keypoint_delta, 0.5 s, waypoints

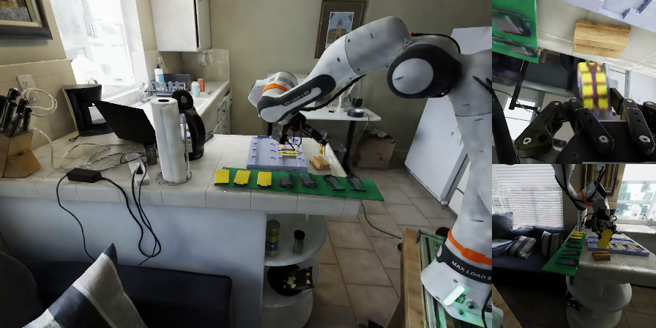R 303 352 898, 81 58 0, -12 17 98, 48. Camera 460, 0 45 89, 100 -1 0

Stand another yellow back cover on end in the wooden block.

R498508500500504546508489467
